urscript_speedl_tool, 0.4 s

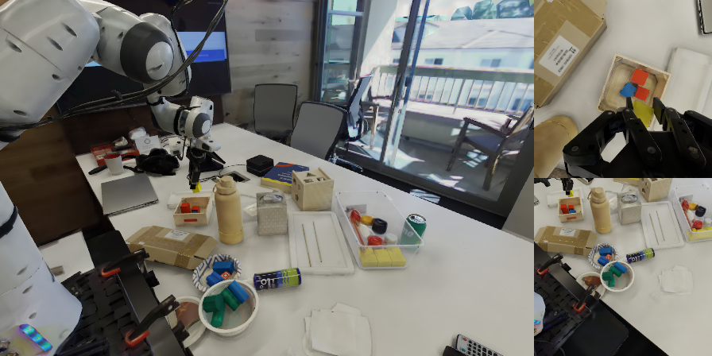R -314 499 921, -25 96 -8, -35 -1 93, 34. Camera 655, -1 46 89, 100 2 0

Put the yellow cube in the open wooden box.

speedl(in_tool([-0.018, 0.014, 0.019, 0.01, -0.02, -0.06]), a=5)
rq_move(252)
